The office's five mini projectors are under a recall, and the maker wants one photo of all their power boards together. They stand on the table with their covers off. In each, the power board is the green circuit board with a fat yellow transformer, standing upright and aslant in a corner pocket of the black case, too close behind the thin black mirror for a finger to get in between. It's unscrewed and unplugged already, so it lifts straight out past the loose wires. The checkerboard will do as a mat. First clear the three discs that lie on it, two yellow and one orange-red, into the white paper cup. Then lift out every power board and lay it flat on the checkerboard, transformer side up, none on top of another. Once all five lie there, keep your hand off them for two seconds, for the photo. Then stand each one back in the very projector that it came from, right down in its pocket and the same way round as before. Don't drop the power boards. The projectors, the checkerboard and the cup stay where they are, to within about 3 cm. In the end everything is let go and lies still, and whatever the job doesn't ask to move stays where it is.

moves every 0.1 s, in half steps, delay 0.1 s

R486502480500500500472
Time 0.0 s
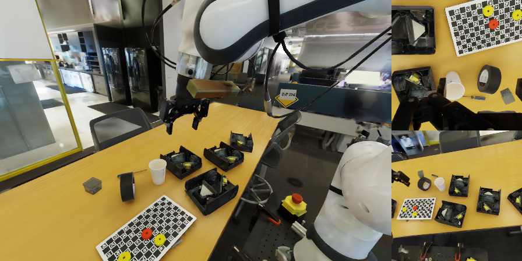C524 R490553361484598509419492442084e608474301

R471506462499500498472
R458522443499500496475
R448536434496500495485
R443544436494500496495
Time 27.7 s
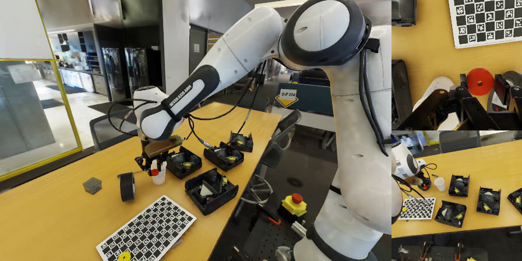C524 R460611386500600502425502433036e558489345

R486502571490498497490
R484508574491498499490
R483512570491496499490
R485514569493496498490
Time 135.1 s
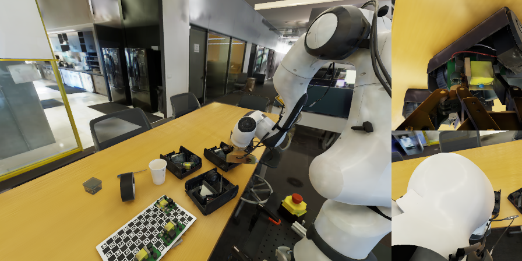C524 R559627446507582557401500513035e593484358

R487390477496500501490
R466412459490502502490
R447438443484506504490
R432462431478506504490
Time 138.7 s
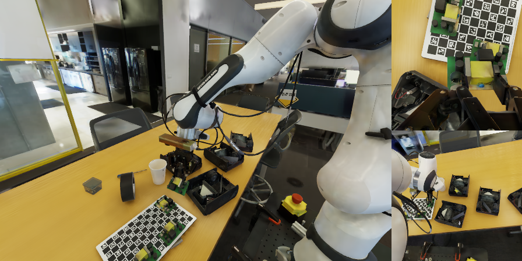C524 R485613377485594469413502549035e576481346

R423516447470508511490
R418518445471508513490
R411520443469510514490
R402522436468512516490
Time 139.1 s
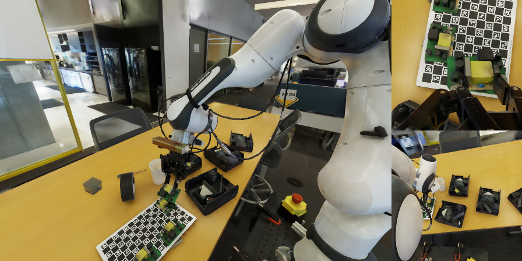C524 R477615369479589459415504553035e573484351

R413522449473510514490
R411526447474510516490
R408528446472510517490
R402532440469512520490
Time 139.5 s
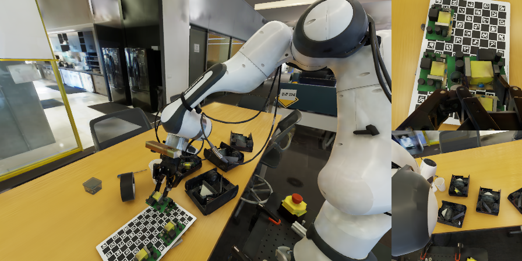C524 R468618361472582450417505556035e570488356

R414528451474510516490
R414536451474512516490e458568560
R411540447472512517490
R404546441471514519490
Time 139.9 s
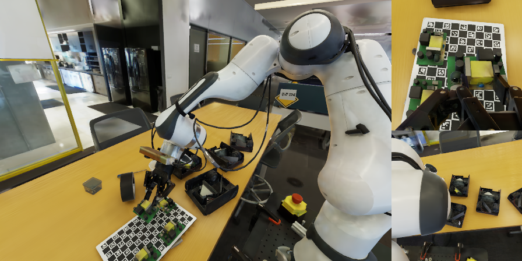C524 R460621353464574443419506559035e567494363

R416542452474512516490
R425556457475510513490
R432562465479510512490
R436566470481510511490
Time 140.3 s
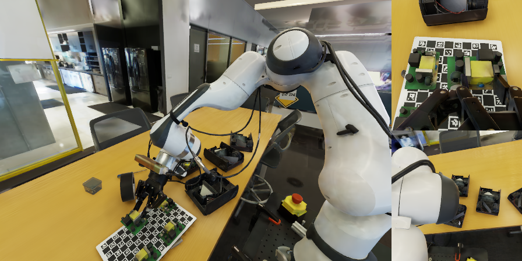C524 R452626346457566438421506561035e563503370

R440562471481510511490
R446554475484508508490
R455548480488508507490
R463542486491506503490
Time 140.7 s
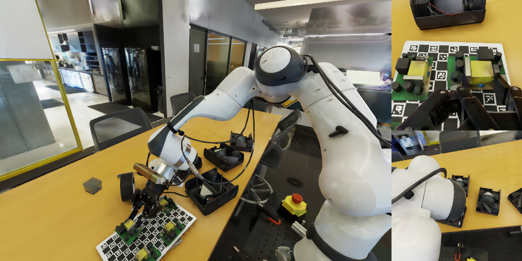C524 R448634343453560435422506562035e560512376

R469538490492506503490
R473536491494504502490
R476536492494504500490
R478536491494504500490
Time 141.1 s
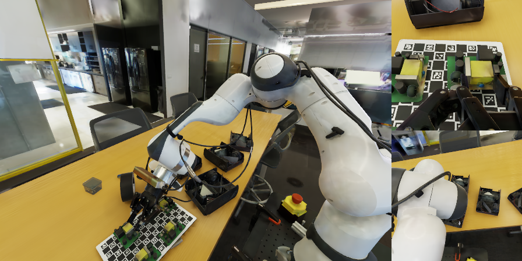C524 R446637342452559435422506563035e559516378

R480538492496504499490
R480536492
R480532492
R481528494
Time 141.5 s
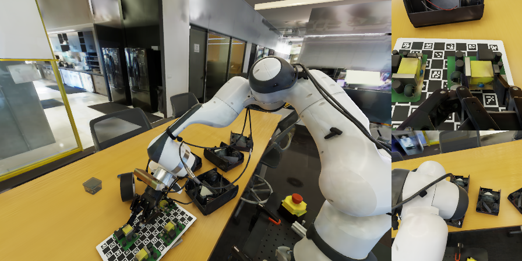C524 R446639342451558435423506563035e559518379

R483526494
R483524495
R485522495
R488516496
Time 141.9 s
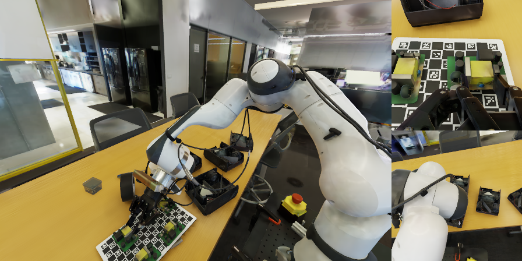C524 R445641342451558435423507564035e558520379

R493508498
hold
R501498504
R505498502
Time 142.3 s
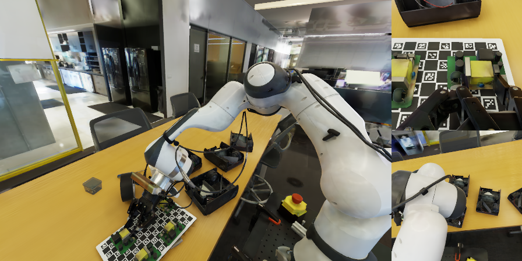C524 R443642341451557434424508564035e556522379

R504498501
R504498501
R504498501
R504498501
R504498501
R504498501
R504498501
R504498501
R504498501
R504498501
R504498501
R504498501
R504498501
R504498499
R506498498
R505498496
R503498497
R501498497
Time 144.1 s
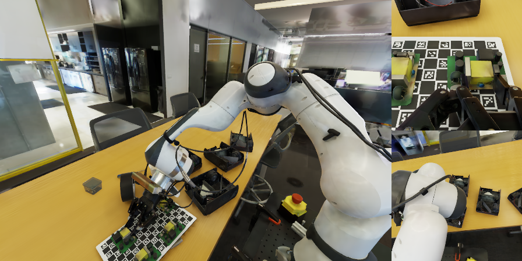C524 R444642342451557435424508564035e556522379

hold
hold
hold
R499498498498500501515
R499498498498500501515
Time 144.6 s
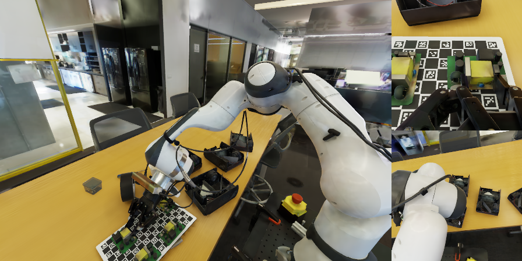C524 R444642341451557435424508564035e556521379

R499498498498500501515
R499498498498500501508
hold
hold
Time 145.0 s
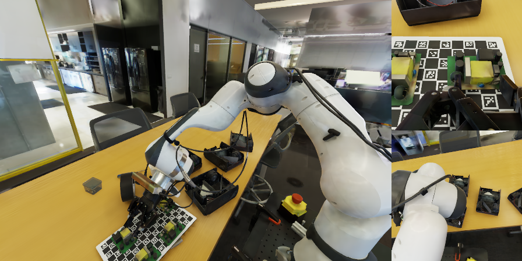C524 R444642341451557435424508564049e556521379

hold
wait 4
R502494506
R509488514
R526460535509496495500
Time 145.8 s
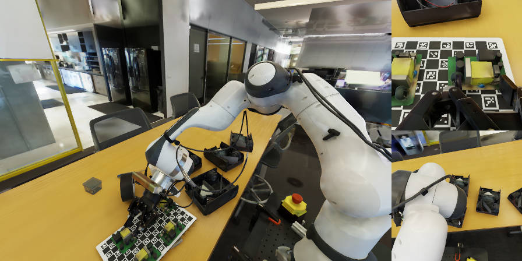C524 R444642341451557434424508564049e557521379

R542432557515492488500
R551424569529486479500
R558430572540484470500
R562442571547482466500
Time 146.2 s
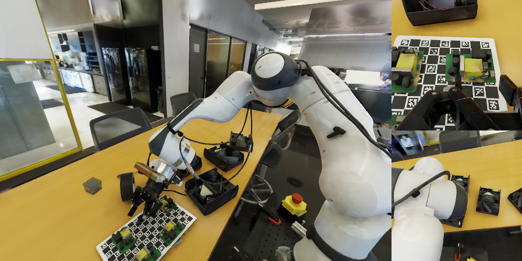C524 R447634349454561435421506562049e560513376

R561452567551480464500
R558460571551480464500
R555464574552482466500
R554468578552482468500
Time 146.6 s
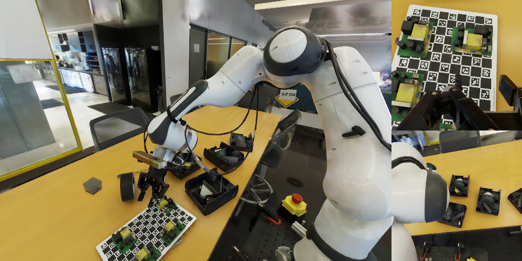C524 R455627359471580447416505554049e560499364

R553470581551482471500
R551472581552482475500
R549474582551482477500
R547476581551482477500
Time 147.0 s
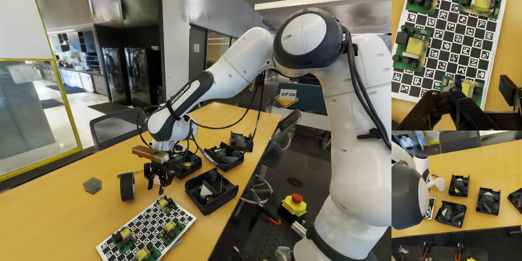C524 R463623371487593466411504546049e560492355

R547476581552482479500
R544476580553482481500
R543478578553482483500
R543478578554480485500
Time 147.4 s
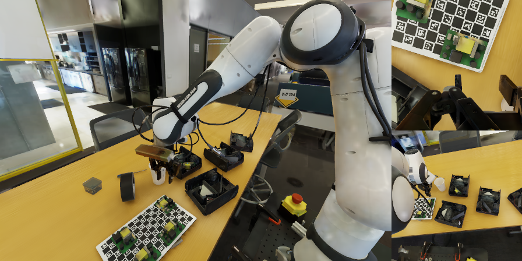C524 R471620384499599489407503537049e561488349

R540480579555480486500
R535482579554478491500
R530484576553478493500
R527486575552478496500
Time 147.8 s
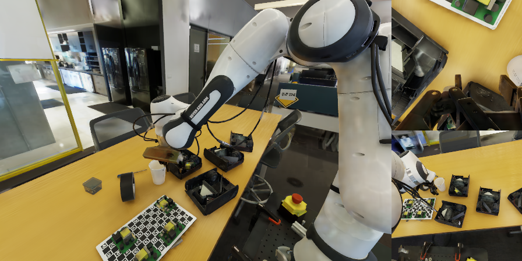C524 R480618397510598516404505528049e562486345

R524488572552476498500
R522490571553474500500
R518494568551474500500
R518498566550474503500
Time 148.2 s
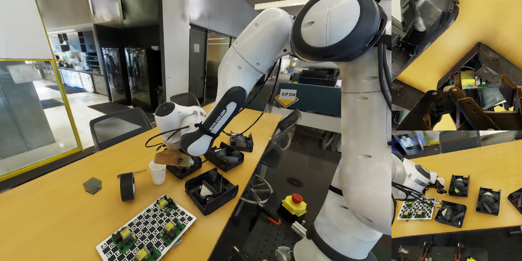C524 R488617411512590543402504519049e563485343

R513502559546474504500
R500504536532478505500
R494514524521482505500
R485522518515484505500
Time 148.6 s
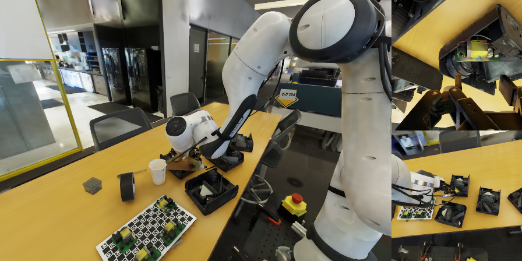C524 R495616422510577563401503511049e563485343

R483528517511486507500
R482532515508486505500
R479532512506488506500
R475530507504488505500
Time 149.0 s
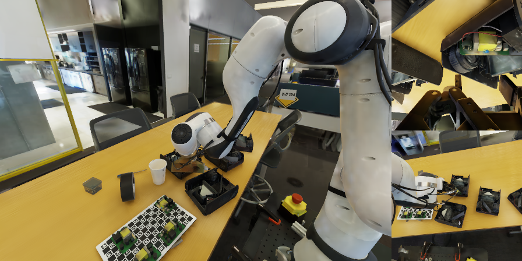C524 R497618426508572569400503508049e562486344

R472528506504488505500
R468522501502488506500
R466524500500488506500
R463528498500490506500
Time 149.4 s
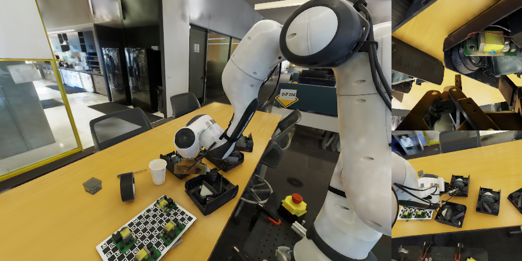C524 R499620428507570571400503507049e561487345

R461530497498490507500e467520503
R461526497498490505500
R460522495498490505500
R460518495498490505500
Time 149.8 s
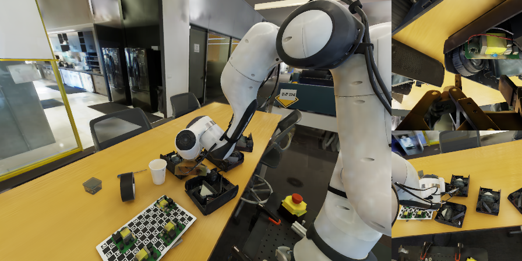C524 R499622428507570571400503507049e559487345

R459516494498490505500
R462516495498490505500
R467514497499492504500
R478512499499494503500
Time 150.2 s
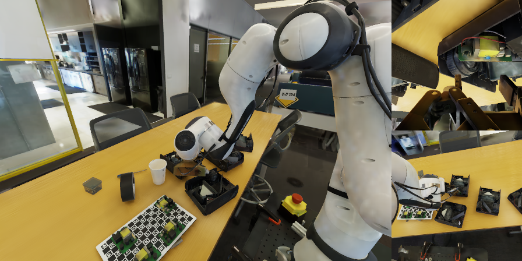C524 R496623428504571571400501505049e558488345

R489506500
R496502501
hold
R502496499
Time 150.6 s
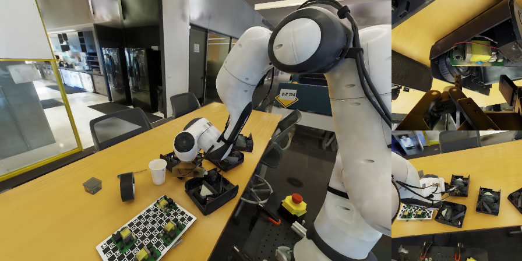C524 R494624428502571570400501503049e556490345

R501496497
R503496497
R503496497
R503496497
R503496497
R503496497
R503496497
R503496497
R503498497
R503498497
R503498497
R503500497
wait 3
